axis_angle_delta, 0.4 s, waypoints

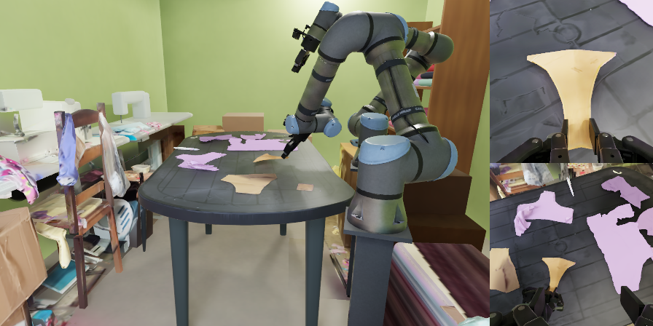R 370 -355 426, 48 2 -88, 3 -100 -1, 88. L 380 -256 43, 54 -14 -83, -17 -98 5, 28. Camera 71 1158 387, 33 -91 -26, -94 -34 0

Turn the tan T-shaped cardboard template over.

left position: 0.0 0.1 3.7; rotation: -0.17 0.97 0.19 14.5; gripper: 1.6
